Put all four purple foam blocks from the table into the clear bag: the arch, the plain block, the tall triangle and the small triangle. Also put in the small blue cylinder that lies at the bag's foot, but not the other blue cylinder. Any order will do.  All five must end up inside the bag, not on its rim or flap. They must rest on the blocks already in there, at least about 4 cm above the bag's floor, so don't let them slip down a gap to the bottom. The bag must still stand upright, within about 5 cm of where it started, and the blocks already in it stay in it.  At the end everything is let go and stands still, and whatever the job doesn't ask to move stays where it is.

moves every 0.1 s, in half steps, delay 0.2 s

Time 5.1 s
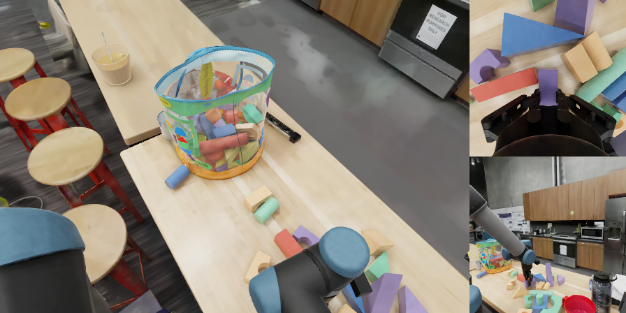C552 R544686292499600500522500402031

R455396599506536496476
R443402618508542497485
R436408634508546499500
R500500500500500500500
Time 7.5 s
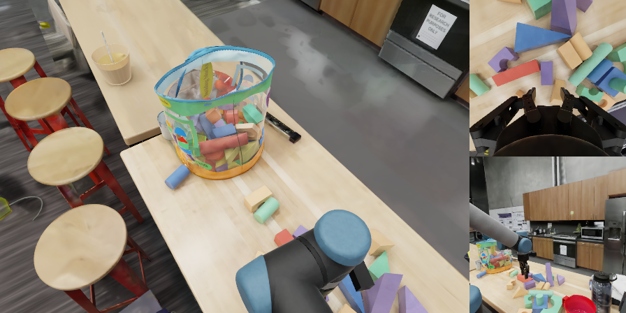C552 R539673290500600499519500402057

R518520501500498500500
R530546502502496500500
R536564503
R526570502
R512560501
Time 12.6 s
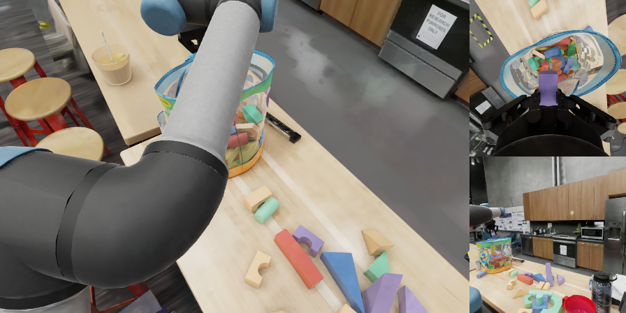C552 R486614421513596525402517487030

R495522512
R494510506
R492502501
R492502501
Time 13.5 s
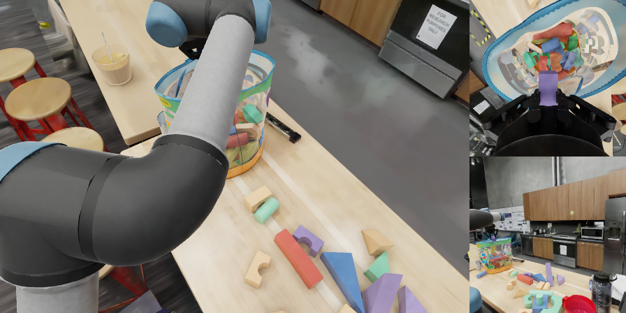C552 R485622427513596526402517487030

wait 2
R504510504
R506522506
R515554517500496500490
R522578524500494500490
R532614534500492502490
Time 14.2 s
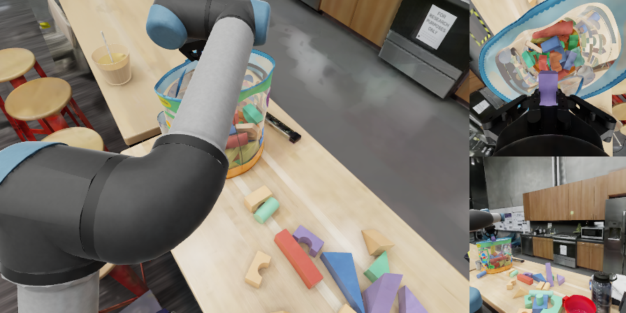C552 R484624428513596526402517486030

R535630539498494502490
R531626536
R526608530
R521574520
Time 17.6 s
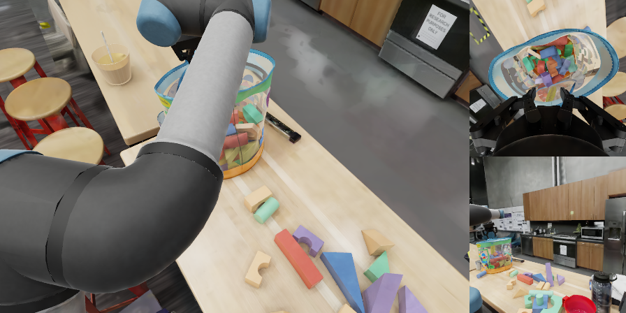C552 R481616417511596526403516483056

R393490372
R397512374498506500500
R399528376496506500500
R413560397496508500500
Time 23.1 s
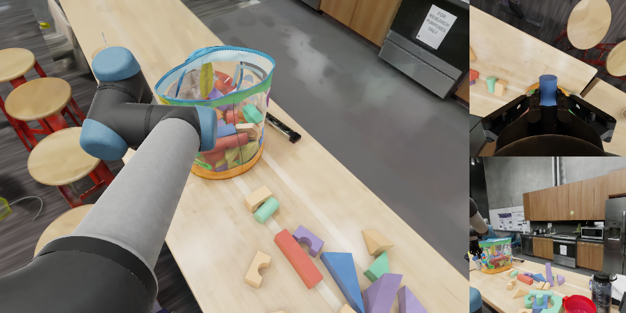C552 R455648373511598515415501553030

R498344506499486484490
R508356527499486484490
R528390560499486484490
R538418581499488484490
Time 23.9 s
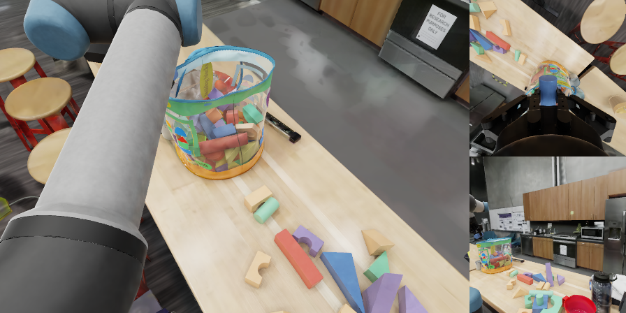C552 R463607387527595517410518540030

R580532636493490485490
R581542632491490483490
R575560598485492489490
R567570569482496495490
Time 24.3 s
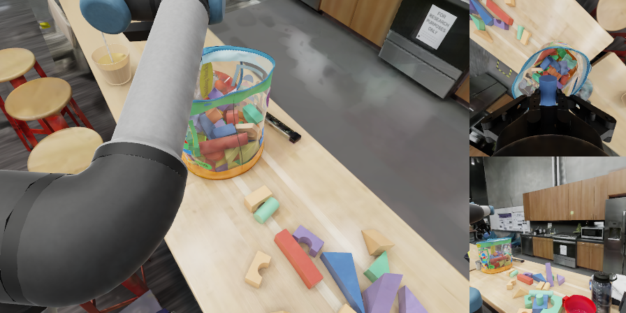C552 R476610412534593516410527534030

R546562527484500499490
R529546512488500499490
R512524499494500500490
R506512500
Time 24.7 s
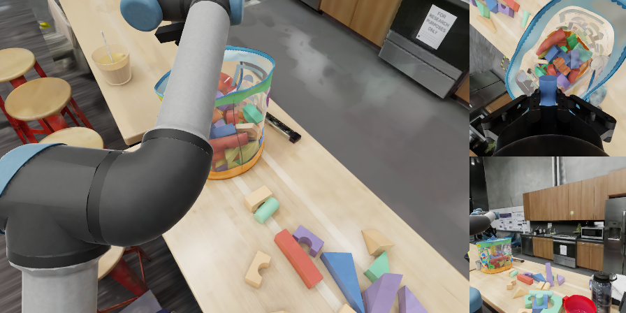C552 R487621424537592509410534529030

hold
hold
hold
R506510496496500500490
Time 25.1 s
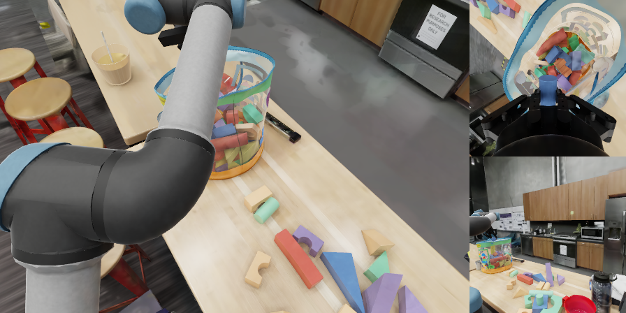C552 R488623424537592507410534528030

R510522495492500501490
R523554488480500501490
R531580484472502502490
R546614479466502502490
R552630476466502503490
R550624478478500502490
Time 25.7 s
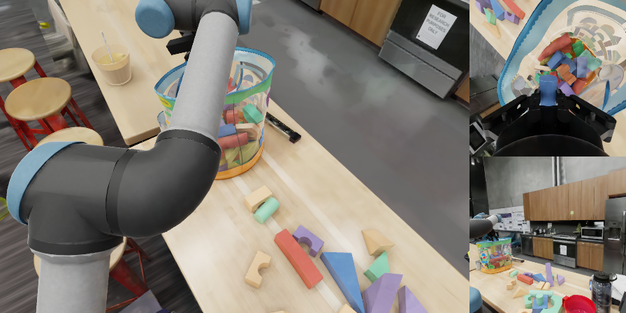C552 R492633421537593495410537524030

R542608479490500501490
R529576486
R521548491
R512524497
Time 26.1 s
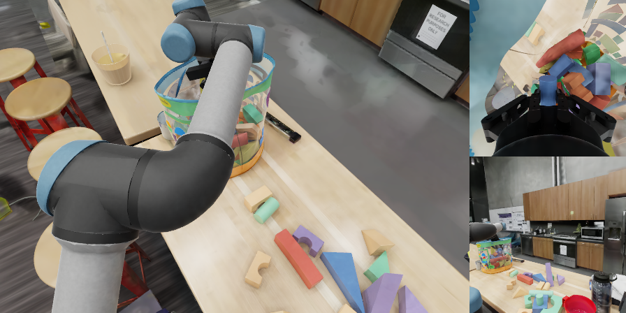C552 R500654417535592483410538519030

R510516497
R506504496
R504496498
R500490500
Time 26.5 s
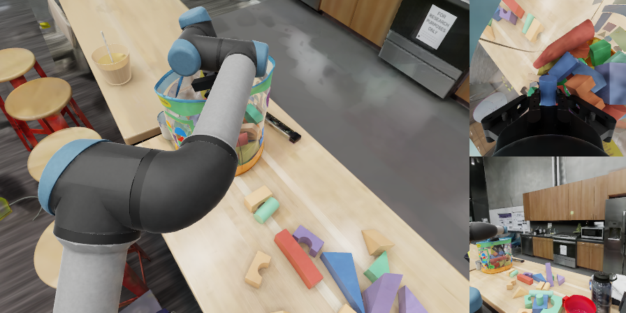C552 R502661416535592483410538519030

R500490500
R500490500
R500492500
R500494502
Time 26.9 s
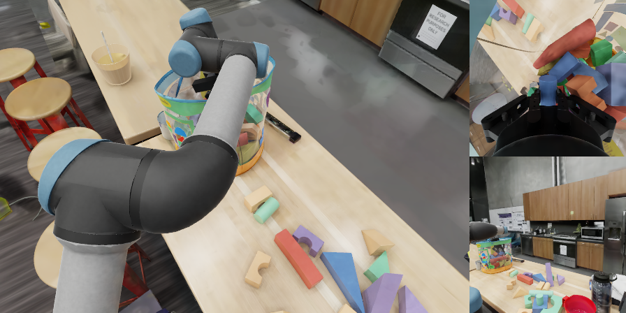C552 R503661416535592483410538519030

R500496500
R500496500
hold
hold
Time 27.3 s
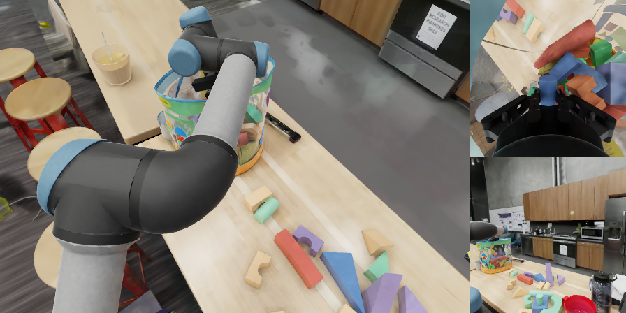C552 R503660416536592483410538520030

hold
hold
R500500500500500500527
R500500500500500500527
R500498500500500500527
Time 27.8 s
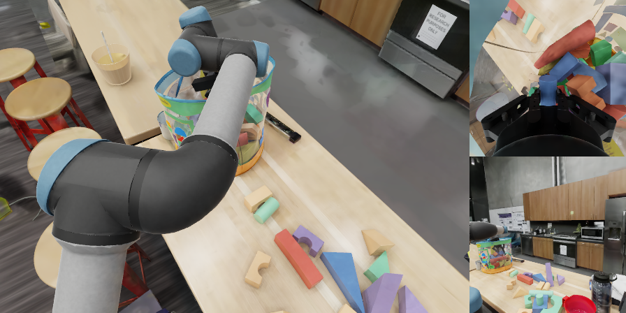C552 R503660416536592483410538520030

R500498500500500500519
R496488504502500500507
R492478505506500498500
R477444510512500499500
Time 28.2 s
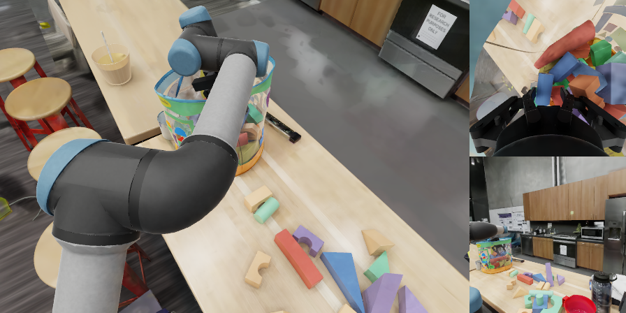C552 R503660416536592483410538520056

R463416515518500499500
R446380522524498500500
R440364526528498498500
R445354516532498498500
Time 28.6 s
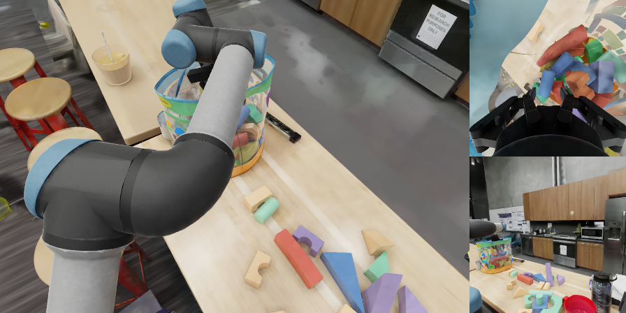C552 R500650418536593490410537523056

R454356505534500498500
R480376474522490502500
R499396454506480504500
R536428416491468507500
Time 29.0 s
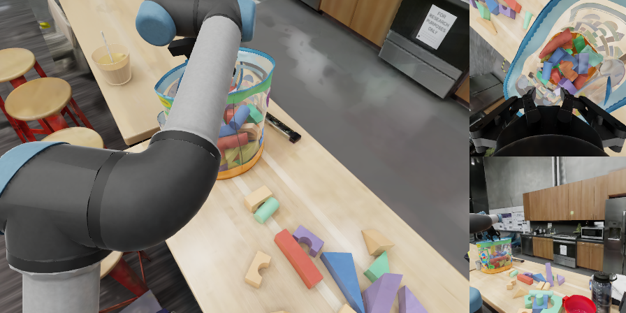C552 R492625420537593508410533529056

R560444394485466509500
R581478374485466509500
R586496372485468507500
R588532372487466509500
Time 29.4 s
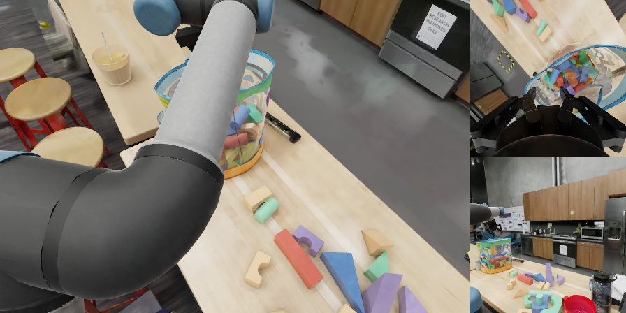C552 R499612405531594510405530511056

R585548378485462509500
R581576386485458511500
R576586389485456511500
R572600395487458511500
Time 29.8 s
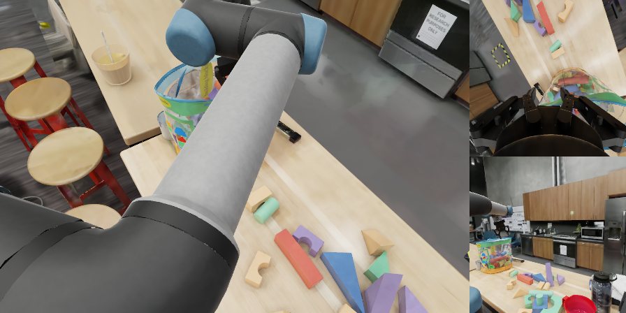C552 R515617383524597508404525488056

R570602399489462511500
R569608401491464511500
R569606401491464511500
R569608401491462511500
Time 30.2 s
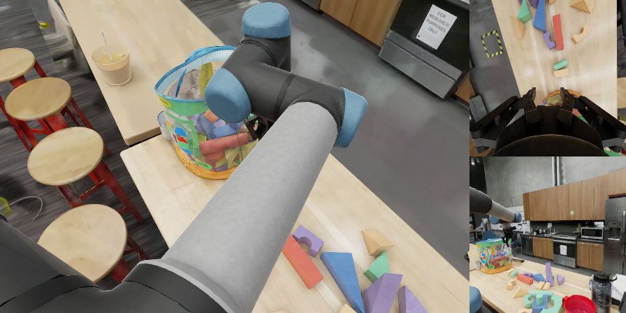C552 R528635364516599505409517462056

R569608403491462511500
R567608403493464512500
R567606403493464512500
R559598412495468510500
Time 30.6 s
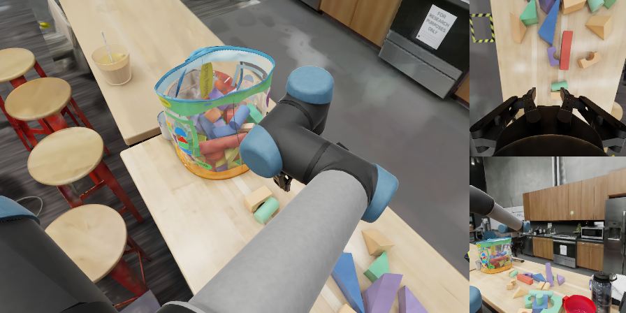C552 R540654346508600503420508441056

R552588424495472510500
R534562448497482508500
R523544466498488506500
R509522485500494504500
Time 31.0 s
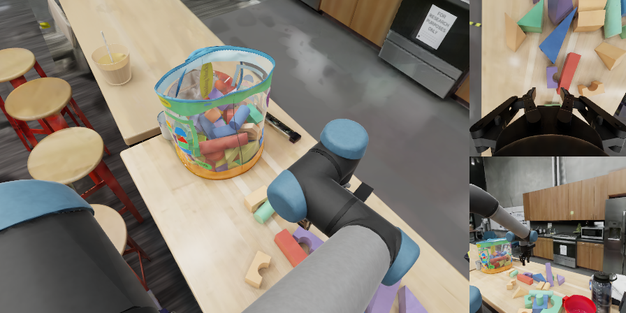C552 R551669331502600501432502427056

R503516492
R498508498
R498508500
R498508500
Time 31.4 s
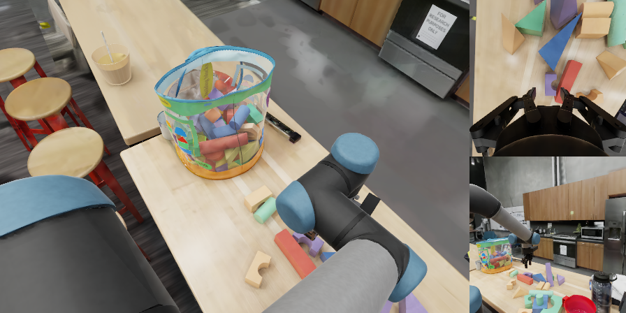C552 R553672328501600501435501424056

R498508500
R498506500
hold
hold
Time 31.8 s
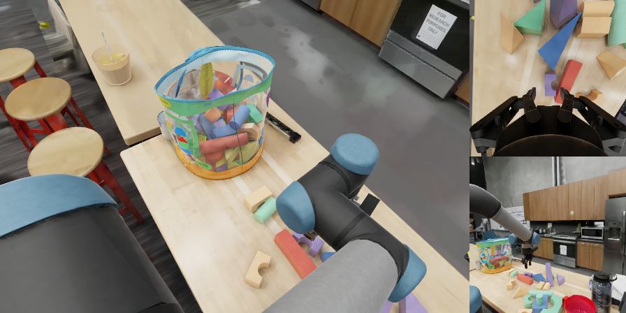C552 R553673328500600500435500424056

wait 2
R504512494
R509522489498502500500
R517548481
R522564478
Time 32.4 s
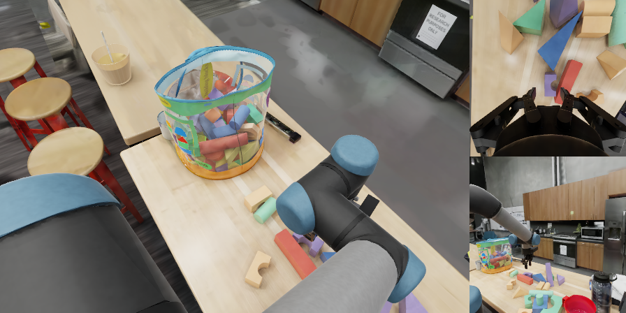C552 R553674328500600500435500424056

R517564483
R509550491
R502536498
R500532498
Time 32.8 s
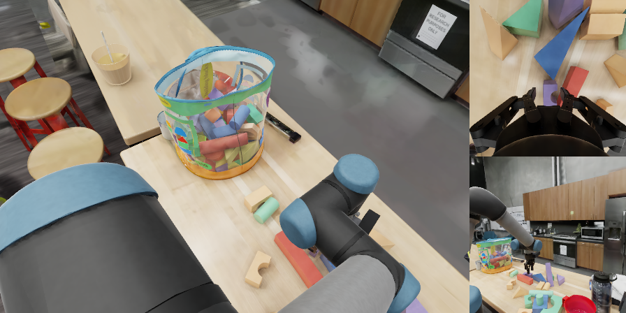C552 R556684325500600500435500424056

R500528498
R500526498
R502524498
R502522500
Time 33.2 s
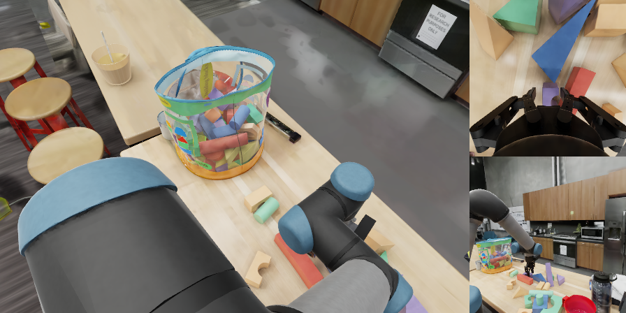C552 R556690325500600500434500424056

R502514498
R500506498
hold
hold
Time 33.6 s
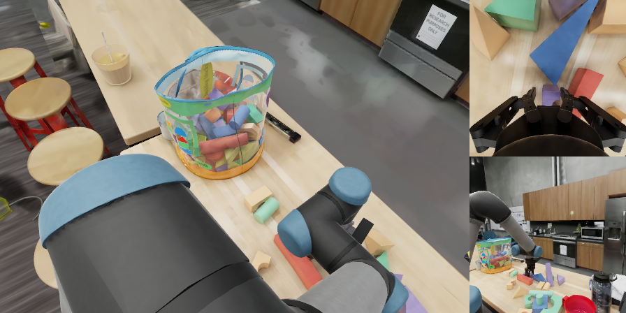C552 R556693324500600500434500424056

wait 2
R500498500500500498460
R500498500500500498460
R500496500500500500460
R500496502500500500461
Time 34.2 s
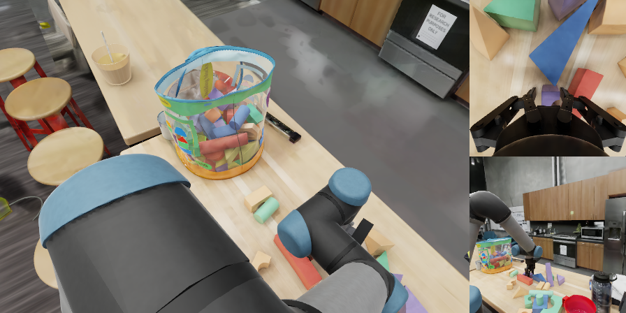C552 R556694324500600499434500425047

R500482502500500500470
R502470502500500498470
R496432506500500500470
R491404511
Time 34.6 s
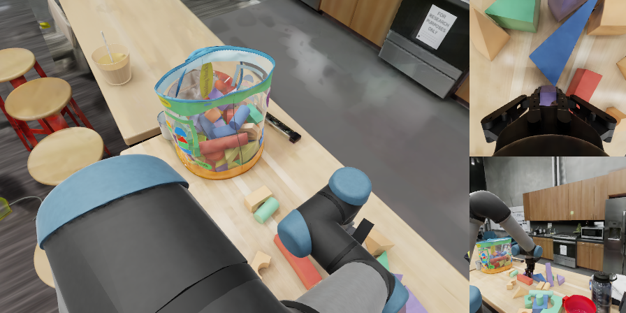C552 R556692324500600499434500425030

R471374534502492502490
R452368555502482502490
R430370581502472502490
R419378590502470502490
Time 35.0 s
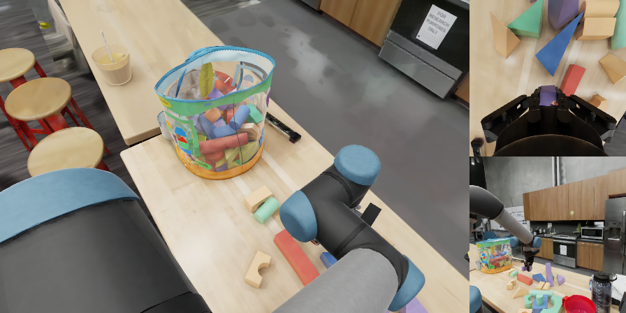C552 R554675327499600499436499423030

R413384598504470504490
R411386598504470504490
R411384598504470504490
R411384598504468502490
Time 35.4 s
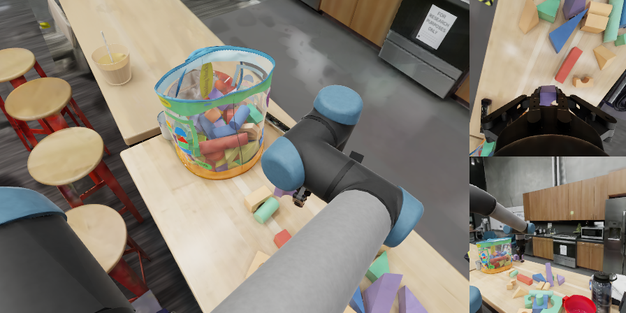C552 R540654342497600500450499413030

R413388596504468504490
R411390596504468504490
R408396600504466504490
R404402603504464504490
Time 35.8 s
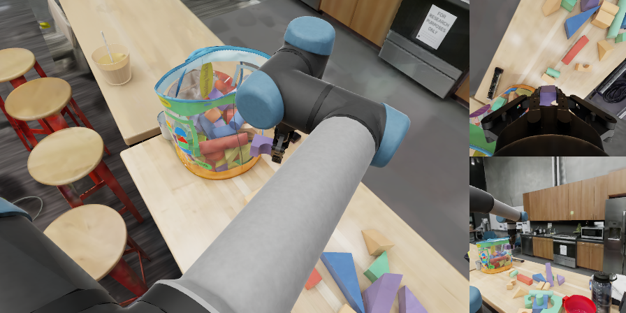C552 R525633359495600502467501405030

R400418611504464504490
R393430613504466504490
R387456620504470504490
R385474624504472504490
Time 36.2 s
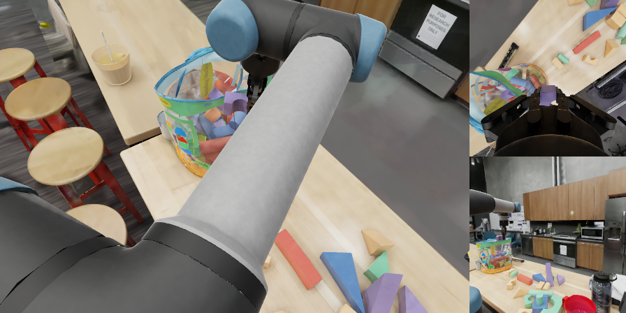C552 R509615378492600504488503401030

R384508626504468504490
R385528624506462504490
R402558601504472502490
R420572580502484502490
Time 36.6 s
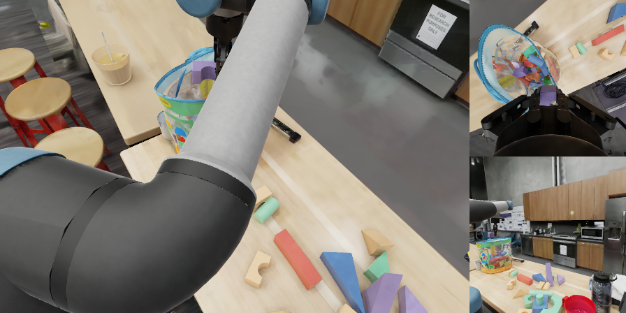C552 R490611399490599505506506400030

R453570543
R470556524
R488532505
R490516503
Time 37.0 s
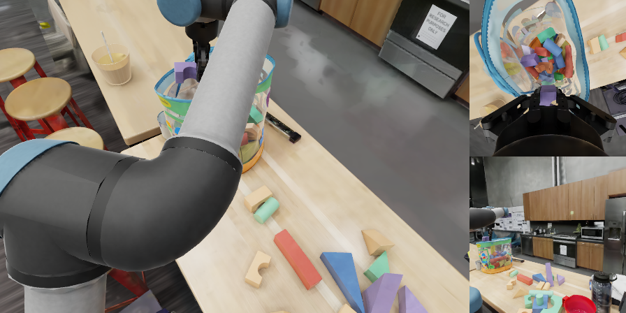C552 R478621412488599506516508402030

R492506501
R492506501
R492506501
R492506501
R494504500
R498504500
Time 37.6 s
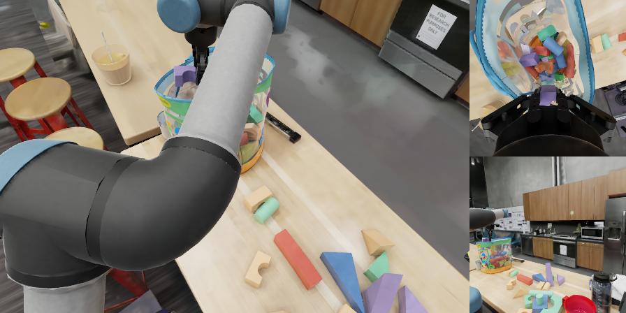C552 R477624413488599506516508402030

hold
hold
hold
hold
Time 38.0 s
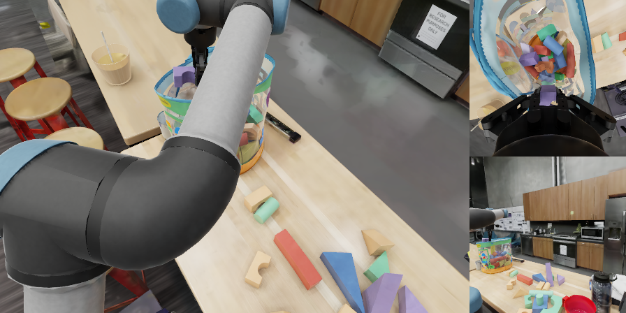C552 R477624413488599506516508402030

R498514500
R498526500
R494564500
R492586499500502500490
R490612499
R490616501
